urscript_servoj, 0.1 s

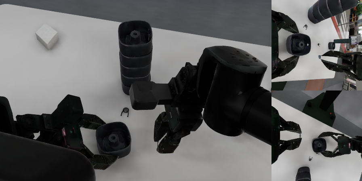R joints -80 -45 96 -103 -16 30 61, 420 -98 102, -12 28 -95, 92 39 0, 20. L joints -30 47 -60 -106 39 28 -9, 429 14 34, 39 -69 -61, -86 -50 2, 81. Camera -13 -144 951, 55 13 -83, 23 -97 0
servoj([-1.3997, -0.7778, 1.6819, -1.8050, -0.2806, 0.5209, 1.0600]) # right
rq_move(201) # right
servoj([-0.5236, 0.8121, -1.0511, -1.8554, 0.6888, 0.4808, -0.1568]) # left
rq_move(38) # left

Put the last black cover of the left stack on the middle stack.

servoj([-1.3875, -0.7130, 1.6770, -1.7910, -0.2913, 0.5667, 1.0397]) # right
rq_move(255) # right
servoj([-0.5331, 0.7628, -1.1205, -1.7586, 0.5822, 0.3449, -0.2677]) # left
rq_move(147) # left
